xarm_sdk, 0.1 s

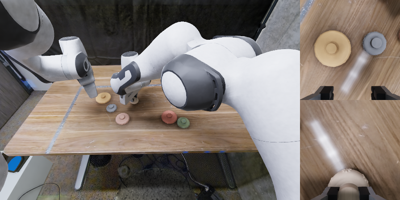R 612 129 36, 0 3 -100, 86 -50 -2, 21. L 581 346 121, -1 0 -100, -86 -51 1, 44. Camera 20 37 629, 69 0 -72, -2 -100 -1
right.set_servo_cartesian([611.8, 129.5, 36.3, -179.0, -1.3, 59.8])
right.set_gripper_position(224)
left.set_servo_cartesian([581.4, 346.0, 121.3, 179.5, 0.1, -59.6])
left.set_gripper_position(479)

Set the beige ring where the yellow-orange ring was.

right.set_servo_cartesian([613.6, 133.0, 32.1, -180.1, -0.1, 60.4])
right.set_gripper_position(0)
left.set_servo_cartesian([581.4, 346.0, 121.3, 179.6, 0.1, -59.6])
left.set_gripper_position(476)
